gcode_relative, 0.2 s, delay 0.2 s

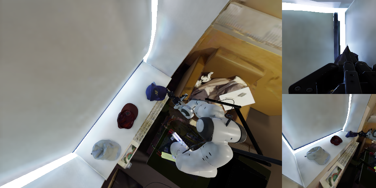R 391 -446 88, 94 -33 -5, -5 2 -100, 2. Camera 465 -61 1112, 13 -20 -97, -84 -54 0

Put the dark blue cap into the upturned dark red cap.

G91 G1 X11.8 Y22.2 Z28.7 A-0.1 B-0.4 C3.3 S0.1
